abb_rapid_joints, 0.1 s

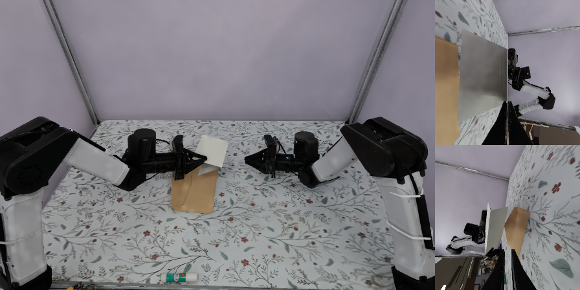R joints 20 131 61 56 -55 68, 418 -92 78, 23 96 -13, 16 -17 -97, 11. L joints -30 114 52 47 39 -77, 368 57 128, 32 -93 -19, -1 -20 98, 1. Camera -175 -7 646, 76 2 -65, 2 -100 -2
T_ROB_R: MoveAbsJ [20.1,130.8,61.1,55.7,-55.1,68.2], vmax, fine, tool0;
T_ROB_R: g_MoveTo 11.3;
T_ROB_L: MoveAbsJ [-30.2,114.4,52.2,47.0,39.3,-76.9], vmax, fine, tool0;
T_ROB_L: g_MoveTo 0.6;

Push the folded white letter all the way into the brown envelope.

T_ROB_R: MoveAbsJ [21.4,130.4,63.3,49.7,-56.9,54.9], vmax, fine, tool0;
T_ROB_R: g_MoveTo 16.1;
T_ROB_L: MoveAbsJ [-27.4,106.5,44.8,39.1,37.8,-68.9], vmax, fine, tool0;
T_ROB_L: g_MoveTo 0.0;
